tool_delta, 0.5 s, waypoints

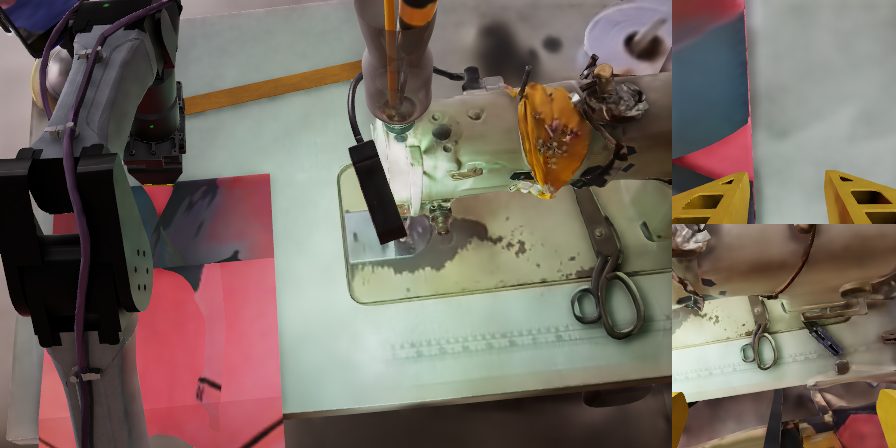R 289 565 261, 2 89 45, 100 1 -5, 93. L -270 833 456, -20 98 -3, -9 1 100, 33. Camera 863, -6 91 40, 100 7 0

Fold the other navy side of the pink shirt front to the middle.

R500500500 L502489498500500502501
